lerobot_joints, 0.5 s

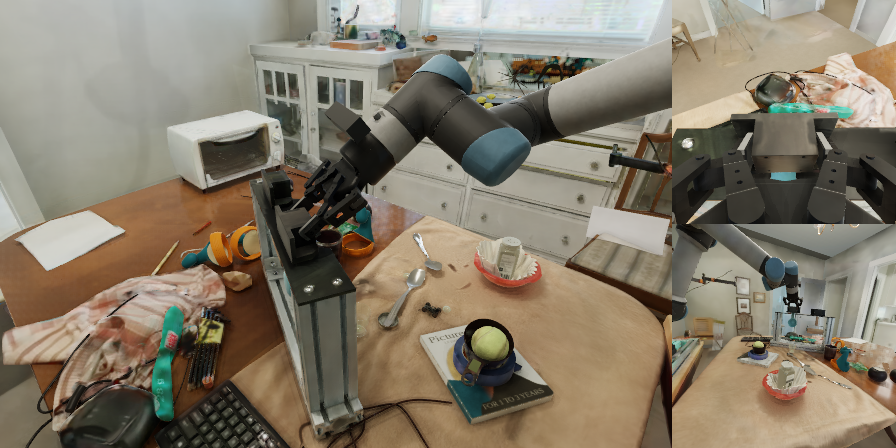R joints -183 -65 95 -143 -44 -60, 698 272 308, 32 70 -64, 91 -40 1, 51. Camera 302 568 594, 63 -58 -52, -68 -73 -3
{"j1.pos": -183.3, "j2.pos": -64.5, "j3.pos": 94.8, "j4.pos": -143.4, "j5.pos": -43.9, "j6.pos": -59.6, "grip.pos": 60}

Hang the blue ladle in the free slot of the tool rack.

{"j1.pos": -183.2, "j2.pos": -64.2, "j3.pos": 94.7, "j4.pos": -143.6, "j5.pos": -43.9, "j6.pos": -59.5, "grip.pos": 20}
